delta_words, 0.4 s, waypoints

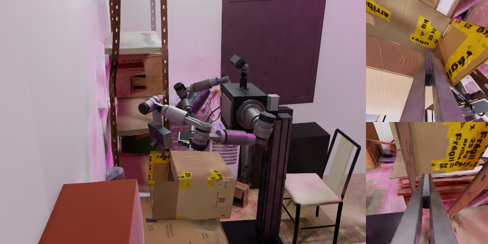R 42 853 1764, -8 36 -93, -99 -10 4, 0. L -95 743 1517, 11 99 13, -53 -5 84, 0. Camera 1033, 0 34 94, 100 0 0

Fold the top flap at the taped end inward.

R right 0 tipaway 0 L left 31 up 33 away 63 tipaway 4 ccw 2 tipleft 5
